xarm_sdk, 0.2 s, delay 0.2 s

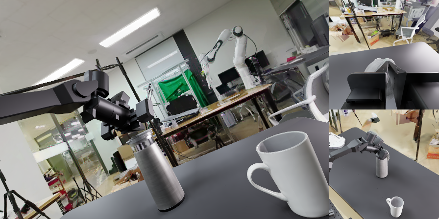R 628 -45 254, 83 -5 -56, -7 -100 -1, 0. Camera 100 -334 267, 94 34 1, 31 -84 -44
arm.set_servo_cartesian([627.7, -44.8, 253.8, -179.0, -55.9, -4.9])
arm.set_gripper_position(0)

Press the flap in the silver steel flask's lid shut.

arm.set_servo_cartesian([567.4, -39.8, 296.0, -178.9, -58.0, -5.0])
arm.set_gripper_position(505)
